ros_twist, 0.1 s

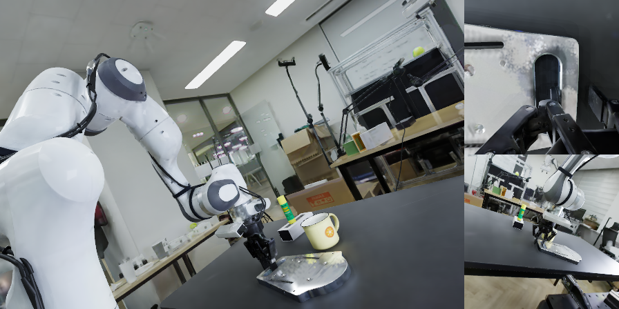R 522 164 20, 0 1 -100, 19 98 1, 34. Camera -59 -473 335, 71 70 6, 65 -62 -44

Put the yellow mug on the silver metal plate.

twist: {linear: {x: 0.051, y: -0.033, z: 0.167}, angular: {x: 0.00, y: 0.00, z: 0.00}}
gripper: {position: 0.033}
